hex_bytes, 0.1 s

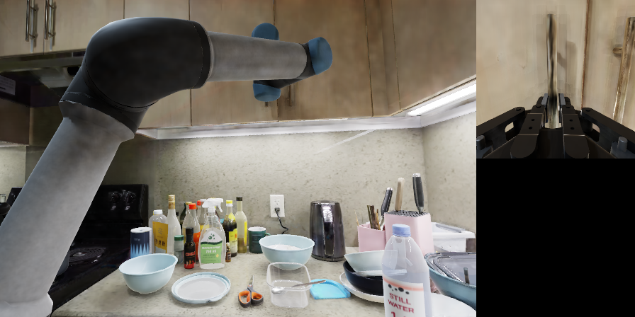R 119 -368 881, 13 0 99, 99 0 -13, 12. Camera 371, 0 -7 100, 100 3 0

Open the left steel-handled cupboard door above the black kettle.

8007E974B7787F8809FFA
